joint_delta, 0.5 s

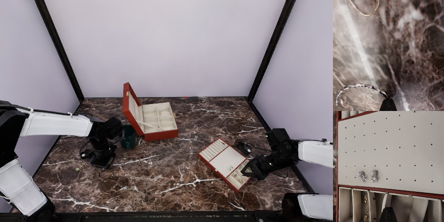R joints 2 66 24 -38 -31 -30, 176 -314 28, 16 52 -84, 56 -75 -35, 2. L joints -34 95 53 -48 -1 -113, 214 254 17, -3 1 -100, 98 -21 -3, 2. Camera -166 5 652, 76 0 -65, -1 -100 0

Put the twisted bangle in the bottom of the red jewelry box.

R503501500505514504498 L494350587369500516498
